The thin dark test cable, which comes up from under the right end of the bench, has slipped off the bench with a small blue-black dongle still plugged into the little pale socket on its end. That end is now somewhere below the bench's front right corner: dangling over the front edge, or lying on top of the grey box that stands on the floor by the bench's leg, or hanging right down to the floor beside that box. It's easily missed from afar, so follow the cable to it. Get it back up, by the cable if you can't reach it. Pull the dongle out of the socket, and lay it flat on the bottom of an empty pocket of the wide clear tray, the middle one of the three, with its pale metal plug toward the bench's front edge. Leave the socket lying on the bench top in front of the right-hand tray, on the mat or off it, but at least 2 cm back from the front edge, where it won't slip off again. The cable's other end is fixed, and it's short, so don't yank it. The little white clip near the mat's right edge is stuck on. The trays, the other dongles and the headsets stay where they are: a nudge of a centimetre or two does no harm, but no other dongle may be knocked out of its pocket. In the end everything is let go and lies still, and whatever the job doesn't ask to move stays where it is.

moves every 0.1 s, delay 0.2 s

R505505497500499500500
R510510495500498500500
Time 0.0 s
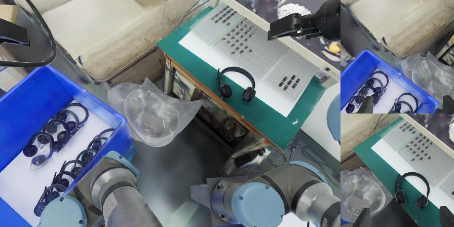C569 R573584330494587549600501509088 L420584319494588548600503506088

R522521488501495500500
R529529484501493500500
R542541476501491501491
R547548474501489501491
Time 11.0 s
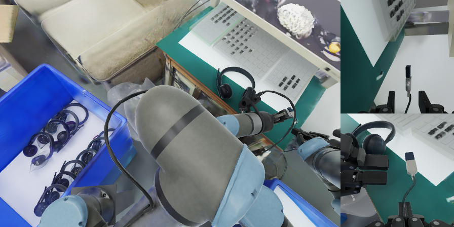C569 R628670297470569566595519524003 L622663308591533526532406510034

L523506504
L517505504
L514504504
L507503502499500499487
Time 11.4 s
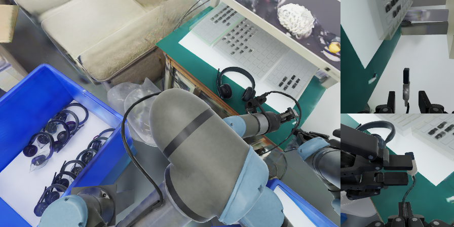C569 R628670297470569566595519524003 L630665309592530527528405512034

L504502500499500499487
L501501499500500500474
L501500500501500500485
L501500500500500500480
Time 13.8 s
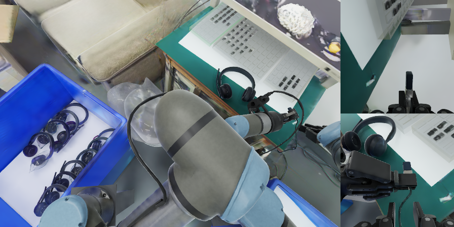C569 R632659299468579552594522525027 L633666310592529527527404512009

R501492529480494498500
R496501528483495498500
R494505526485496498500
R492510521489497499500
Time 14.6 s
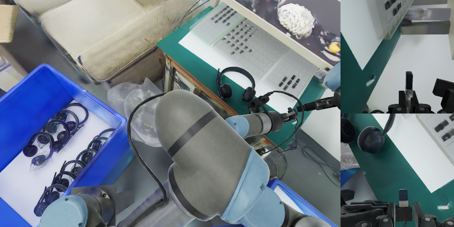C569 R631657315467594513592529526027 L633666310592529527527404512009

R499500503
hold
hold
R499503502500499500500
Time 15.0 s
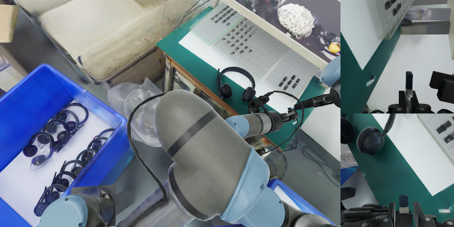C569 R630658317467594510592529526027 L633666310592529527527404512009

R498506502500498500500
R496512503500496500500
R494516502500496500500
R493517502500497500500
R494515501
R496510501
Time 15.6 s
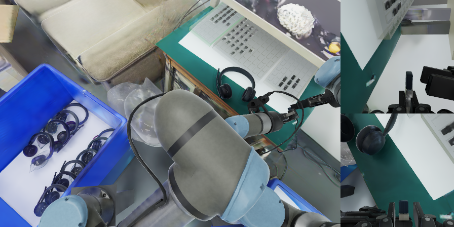C569 R628662318467594509591529530027 L633666310592529527527404512009

R497508501
R498504500500500500494
R499502499500500500494
R500500499500500500481
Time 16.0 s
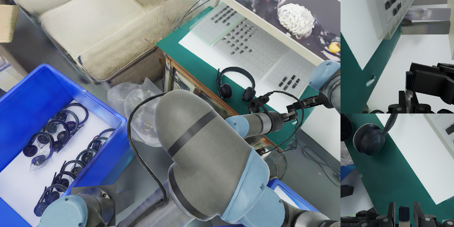C569 R627665318467594509591529530027 L633666310592529527527404512009

R500500500500500500486
R500500500500500500480
R500500500500500500487
R500500500500500500487
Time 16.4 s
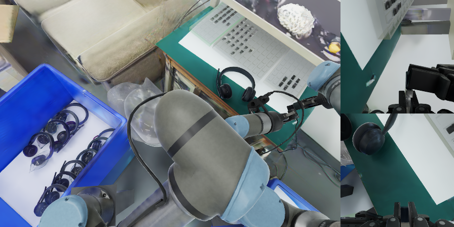C569 R627666318467594509591529530013 L633666310592529527527404512009

R500500500500500500487
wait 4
R499500501
R499500503
R497500506
R497500508
R495501512
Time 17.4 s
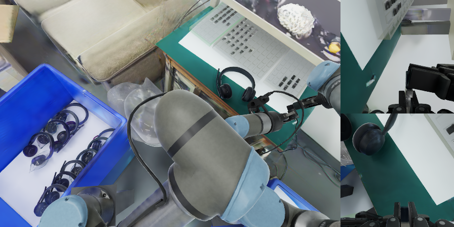C569 R627666319467594509591529530013 L633666310592529527527404512009

R495501515
R495501515
R497500513
R498500507
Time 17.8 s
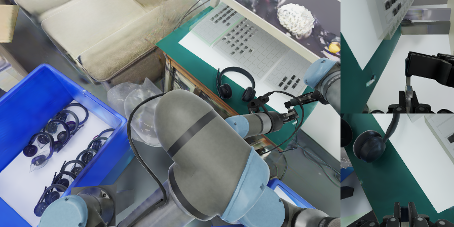C569 R625666323467594509591529530013 L633666310592529527527404512009

R499500504
hold
hold
R499499503
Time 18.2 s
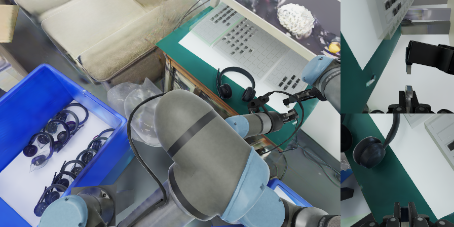C569 R624666325467594509591529530013 L633666310592529527527404512009

R498497506
R496494513501502500490 L498502503499499503492
R495492518501505499490 L496503505499498505492
R493492526502511497490 L490508511496495512492
R493493530502516495490 L486511515494494517492
R493494532503521493490 L482515520492492523492
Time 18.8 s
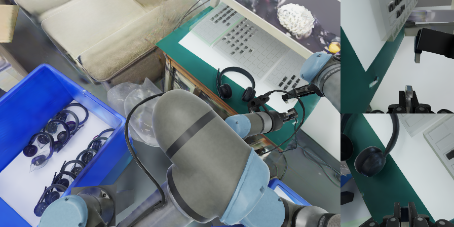C569 R623664330468594511592528527013 L632667311590534528531406514009

R493496532503524492490 L480516523492491525492
R492496532503525492490 L480517523492491525492
R492496532503525492490 L481516521492492523492
R493496532503525492490 L486516517494494517492
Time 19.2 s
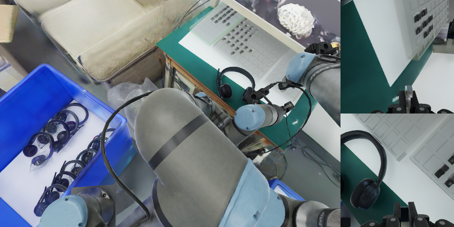C569 R620662342481596521598519503013 L625673318573560532554420527009

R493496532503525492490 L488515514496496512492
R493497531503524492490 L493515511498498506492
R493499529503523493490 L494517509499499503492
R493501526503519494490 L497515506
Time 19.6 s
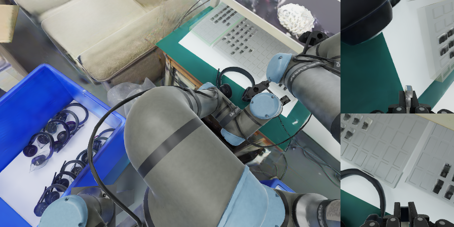C569 R618660354498596528596510472013 L620678324557576531566435537009

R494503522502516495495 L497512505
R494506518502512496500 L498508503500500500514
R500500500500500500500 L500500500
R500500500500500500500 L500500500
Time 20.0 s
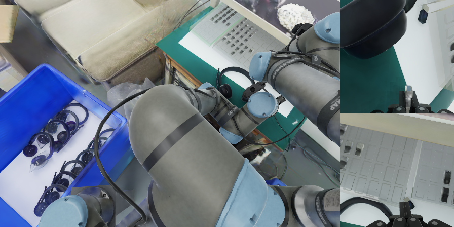C569 R615661363512595530587504451000 L619683326556577531567436537009

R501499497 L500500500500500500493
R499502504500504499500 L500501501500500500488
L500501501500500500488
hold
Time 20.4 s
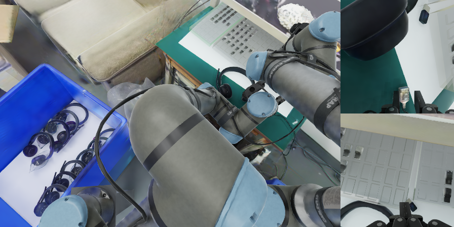C569 R615661363513595530586504449000 L619683326556577531567436537016

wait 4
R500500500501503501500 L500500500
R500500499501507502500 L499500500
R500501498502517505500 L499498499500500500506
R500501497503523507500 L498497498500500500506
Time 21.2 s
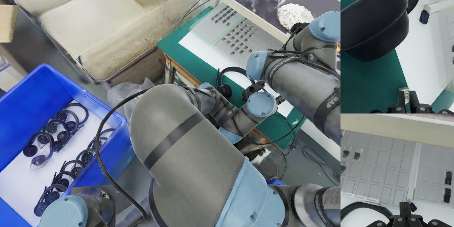C569 R615661363513595530585505447000 L619683326556577531567436537010

R500501496505533510514 L495492495500500500512
R500501496506537512505 L493489492500500500507
R500501495506542514507 L488482488500498500511
R501501495506543514495 L485478486501497499506
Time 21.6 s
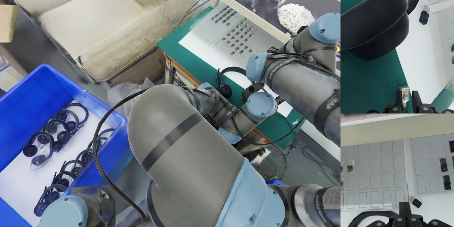C569 R615661363514595530563515424007 L618682325556577531567436537019

R501501495505544513505 L480472482501495498508
R501502495505543513500 L478470481502493497500
R501504495503543513506 L475468480502491497505
R501506494502543513500 L474468481503490497500
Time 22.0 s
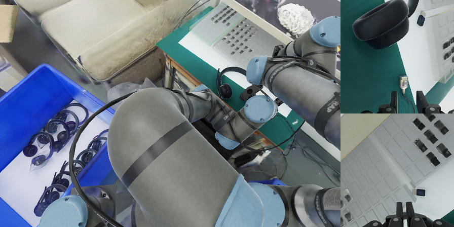C569 R615662361513595529511527404009 L612674321556576535564434540029

R502508494500544512505 L477471484502491497500
R503509494499544512500 L481476486502492497500
R503510495498544512505 L487484490501494498500
R503511495497543513500 L491488492501496498500
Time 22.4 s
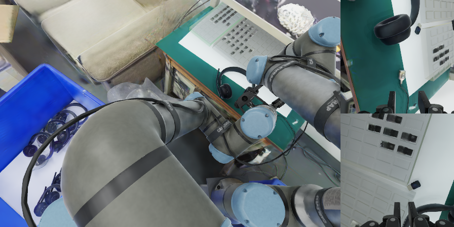C569 R616664359513596523455527415015 L604663315554572543557431545032

R502512495496542512500 L496494496
R502514495495541511500 L498497497
R502516496494538509500
R502518496493536508500
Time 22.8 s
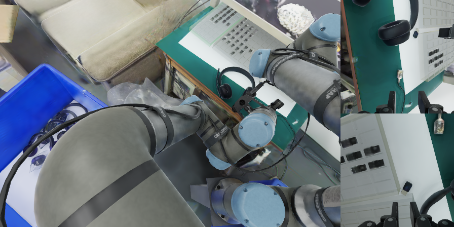C569 R617668357508599514414514450018 L601660312553571546553429547032

R501516497493529506500
R500515498494525505500
R500510499496516503500
R501508499497512502500
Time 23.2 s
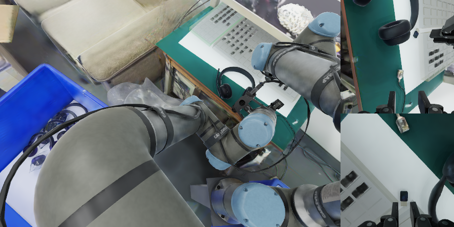C569 R617674356502600503401502490018 L600660312553571546553429547032

R500503499499505501500
hold
hold
hold
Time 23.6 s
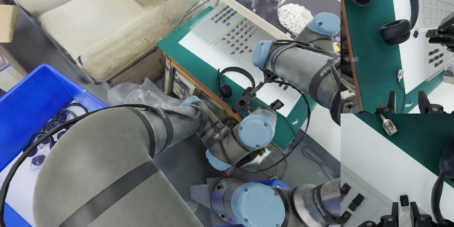C569 R618677355500600500400500503018 L600660312553571546553429547032

hold
R500501499
R500503499500499500500
R500508498500498500500
R499512498500497500500
R499516498
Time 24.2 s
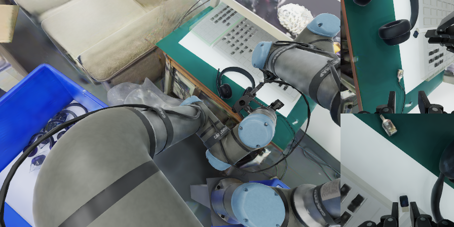C569 R617678355500600500400500502018 L600660312553571546553429547032

R499517499
R499517499
R499517499
R499514500
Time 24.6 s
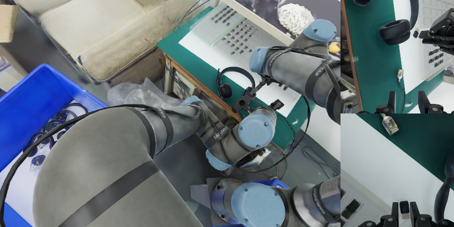C569 R617682355500600500400500501018 L600660312553571546553429547032

R499512500
R499508500
R499507499
R499505500
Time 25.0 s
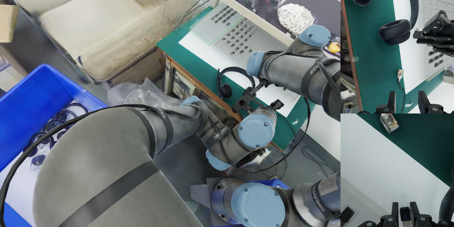C569 R617687355500600500400500501018 L600660312553571546553429547032

R499504500
R499503500
R499501500
R499501500499499500487
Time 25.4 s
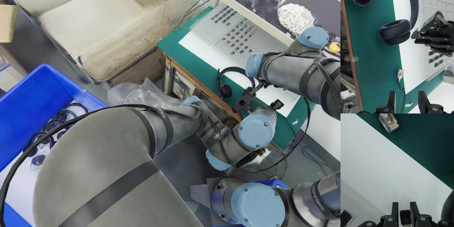C569 R617688355500600500400500501018 L600660312553571546553429547032

R499501500499499500487
R500501500500499500482
R500501500500500500486
R500501500500500500486
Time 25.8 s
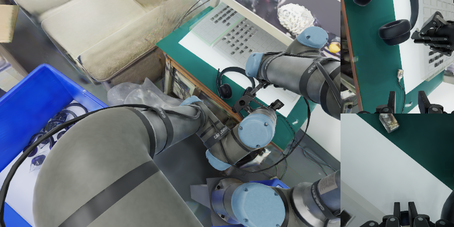C569 R617688355500600500400500500014 L600660312553571546553429547032

R500501499499500500486
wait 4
R500500499
R500499499
R500495498
R500492497
R500485497
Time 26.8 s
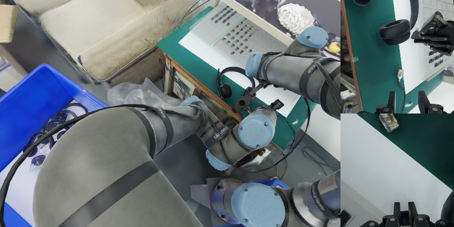C569 R617688354500600499400500500014 L600660312553571546553429547032

R500482497
R501482498
R501485499
R501491500
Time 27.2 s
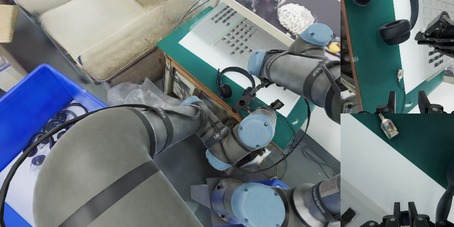C569 R617684353500600499400500500014 L600660312553571546553429547032

R501495500
R501498501
hold
hold
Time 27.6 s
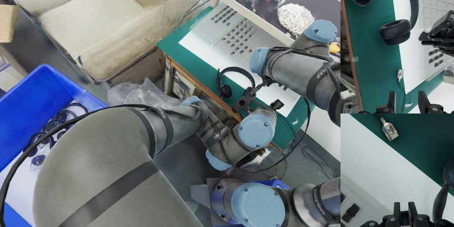C569 R617681353500600499400500500014 L600660312553571546553429547032

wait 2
R500498500501497500490 L499501499
R499496501501494499490 L498502499
R499491502501486499490 L495506497501499500500
R498489502500480498490 L493508496
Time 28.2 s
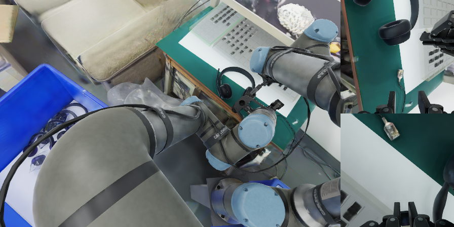C569 R617680353500600500400500498014 L600660312553571546553429547032

R497486504501471497490 L490512494501499499500
R496485506501467496490 L488515493501499498500
R496487508501463494490 L487517492
R496490508501463493490 L487517493501498499500
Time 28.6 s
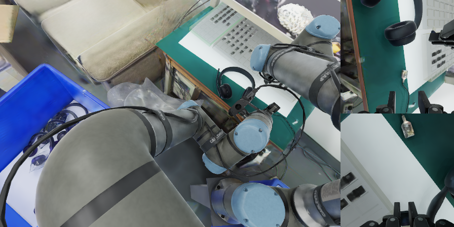C569 R617675355503600502406504465014 L597663310554569548552428546032

R495494509502462492490 L489514494501498499500
R494496509501463492490 L490512495
R494498509501462491490 L493509496
R494497509501463491490 L495507497
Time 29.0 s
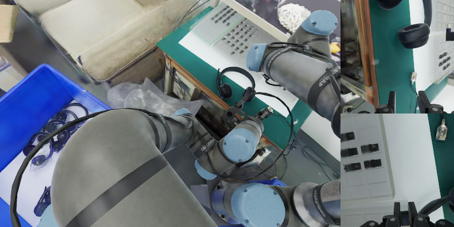C569 R616672357510599506429511431014 L593667308554568550550426546032

R495497509501462491490 L498504499
R495497511500463491490 L499503500
R495499513499463490490 L500502501
R495500514499463489490 L500502501
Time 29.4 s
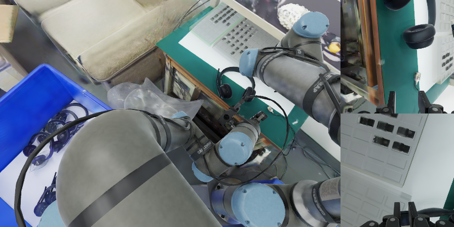C569 R614671361517598513470518406014 L592669307554567550549426546032

R496501515498463488490
R497502516497464487490
R497503517496466487490
R497503518496467487490
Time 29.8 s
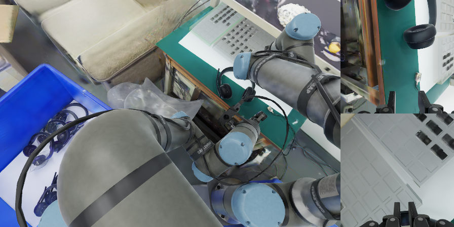C569 R613670366522595521518517403014 L592669307554568550549426546032

R498504515497471489490
R498506513497475491490
R499508508498483494490
R499509506498487495490
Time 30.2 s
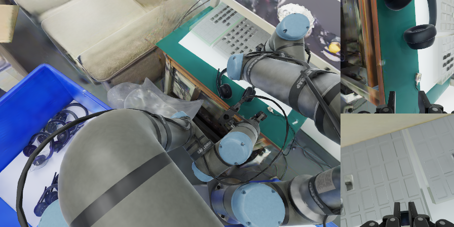C569 R612671372527592527556508417014 L592669307554568550550426546032

R499506503500493497490
R499506501499496498490
R499504499
R500503500
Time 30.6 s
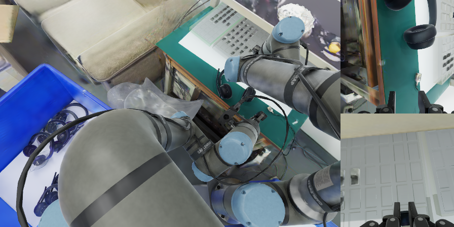C569 R612673374528591530568503427014 L592669307554568550549426546032

hold
hold
hold
R499502500
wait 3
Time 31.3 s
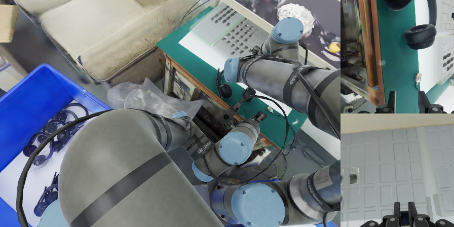C569 R612674374528591529568502427014 L592669307554568550549426546032

hold
R500501500
R500503499
R500506499
R499508498
R499508498
R500506498
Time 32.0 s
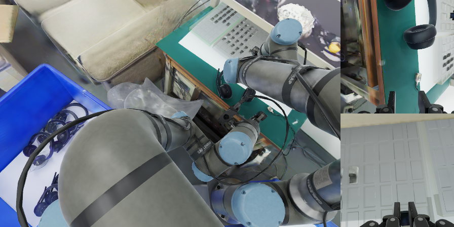C569 R612675374528591530568502427014 L592669307554568550549426546032

R501504499
R501503499
R501502499
hold
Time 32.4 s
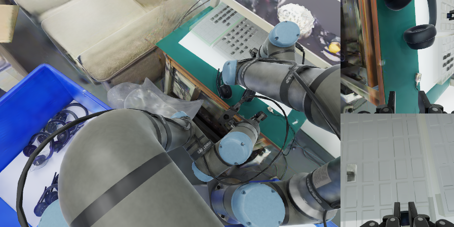C569 R611677374528591530568502427014 L592669307554568550549426546032

hold
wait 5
R500500500500500500514
R500500500500500500509
R500500500500500500510
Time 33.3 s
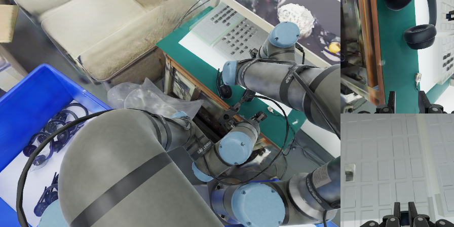C569 R612677374528591529568502427014 L592669307554568550549426546032

hold
R499496499
R498492498
R495482494
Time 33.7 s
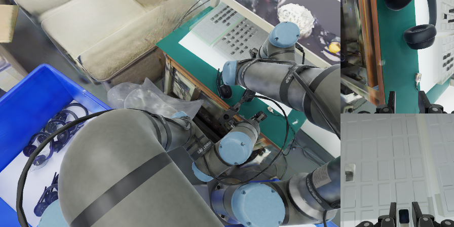C569 R612677374528591529568502427023 L592669307554568550549426546032

R491475492
R486466487500500500513
R483463484500500500512
R486468485501500500516
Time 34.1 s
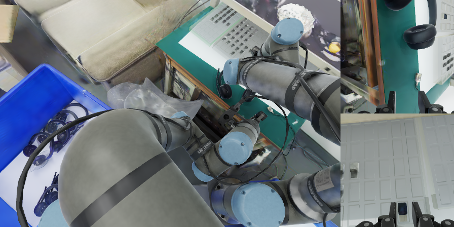C569 R610671372528591529568502427024 L592669307554568550549426546032

R489476489501499500505
R495488495
R497494498
hold
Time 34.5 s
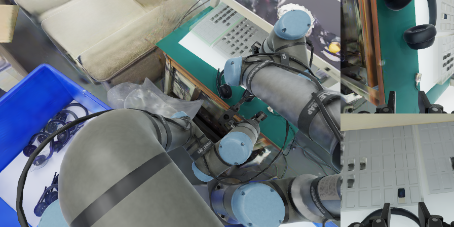C569 R605661367528591530569503427040 L592669307554568550549426546032

hold
hold
hold
hold
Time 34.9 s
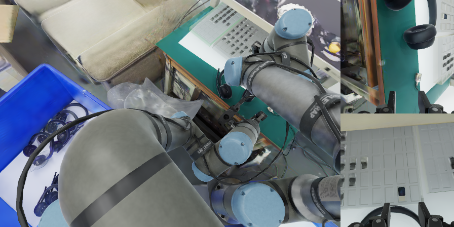C569 R605660367528591530569503428040 L592669307554568550549426546032

hold
hold
hold
hold
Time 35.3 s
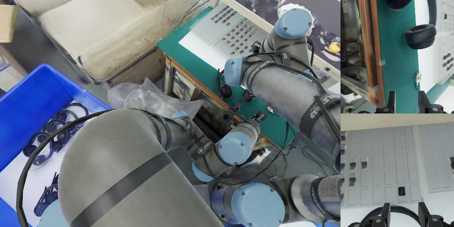C569 R605660367528591530569503428040 L592669307554568550549426546032

hold
hold
hold
